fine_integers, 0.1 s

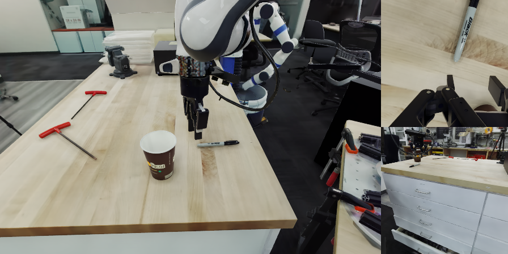R 533 225 67, -9 10 -99, -80 59 13, 50. Camera 270 623 408, 47 -68 -56, -82 -57 -1
53274,22497,6705,13945,-27723,-2068,5025

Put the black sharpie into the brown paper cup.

52252,20617,6039,11515,-26976,-92,5018
